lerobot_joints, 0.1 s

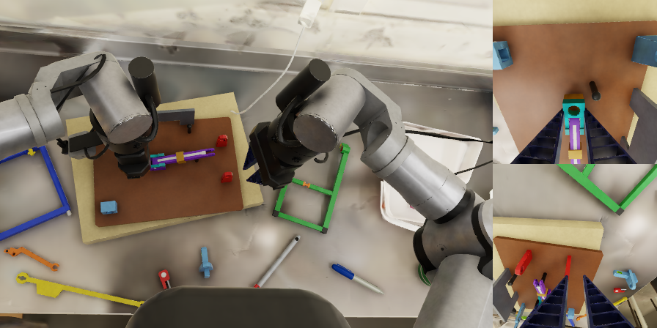R joints -68 -52 49 -95 -87 85 35, 385 -100 123, -2 23 -97, -95 -32 -5, 22. L joints -83 49 -75 -86 88 76 -66, 416 117 75, 0 0 -100, 99 15 0, 28. Camera 142 10 878, 32 -13 -94, 1 -99 14
{"right_j1.pos": -68.5, "right_j2.pos": -51.8, "right_j3.pos": 49.3, "right_j4.pos": -94.7, "right_j5.pos": -87.1, "right_j6.pos": 84.8, "right_j7.pos": 34.6, "right_grip.pos": 22, "left_j1.pos": -82.8, "left_j2.pos": 48.8, "left_j3.pos": -75.5, "left_j4.pos": -85.6, "left_j5.pos": 87.6, "left_j6.pos": 76.2, "left_j7.pos": -65.5, "left_grip.pos": 27}

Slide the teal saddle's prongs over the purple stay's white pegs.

{"right_j1.pos": -68.9, "right_j2.pos": -50.4, "right_j3.pos": 49.4, "right_j4.pos": -93.2, "right_j5.pos": -87.0, "right_j6.pos": 84.5, "right_j7.pos": 37.2, "right_grip.pos": 22, "left_j1.pos": -82.8, "left_j2.pos": 48.8, "left_j3.pos": -75.5, "left_j4.pos": -85.6, "left_j5.pos": 87.6, "left_j6.pos": 76.2, "left_j7.pos": -65.5, "left_grip.pos": 0}
